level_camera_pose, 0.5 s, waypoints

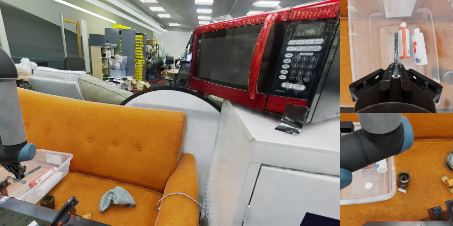R -750 673 723, 4 98 19, 98 0 -21, 16. Camera 788, 3 34 94, 100 -8 0
R312668431504598519598500479016

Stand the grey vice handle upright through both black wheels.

R322639428491599492592506462000
